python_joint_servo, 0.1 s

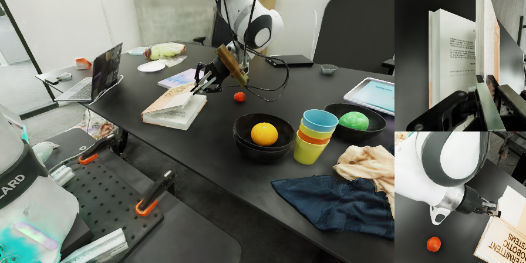R joints -21 59 28 -81 11 100 -33, 556 141 104, -53 55 -64, -24 63 74, 11. Camera 57 -314 405, 60 54 -59, 65 -76 -2
arm.servo_j([-0.364, 1.031, 0.482, -1.422, 0.199, 1.752, -0.578])
arm.gripper.move(0.011)

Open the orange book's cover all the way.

arm.servo_j([-0.302, 0.787, 0.480, -1.640, 0.169, 1.871, -0.417])
arm.gripper.move(0.000)
